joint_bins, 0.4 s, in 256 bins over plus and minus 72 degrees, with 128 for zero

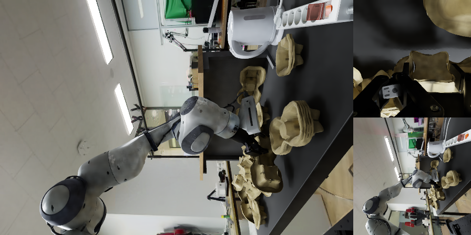R joints -6 24 -5 -134 64 133 -146, 475 22 66, 8 62 -78, -98 17 3, 60. Camera -30 -588 298, 73 68 11, 7 9 -99

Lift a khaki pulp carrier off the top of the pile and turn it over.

127 127 128 128 127 127 129 242
